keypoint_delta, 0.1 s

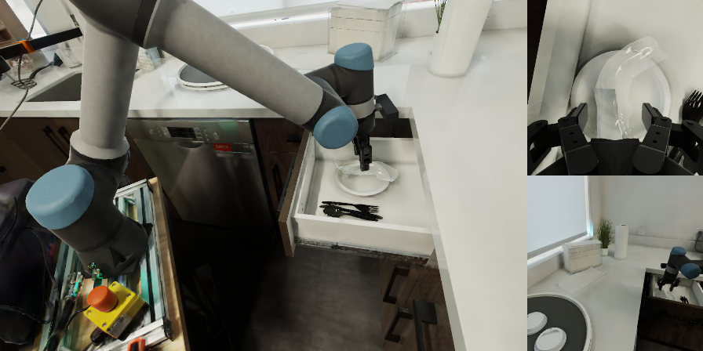R 195 496 561, 14 99 0, -2 0 -100, 61. Camera 420, -11 67 73, 99 16 0

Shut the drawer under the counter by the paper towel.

R431474529538494486528492495
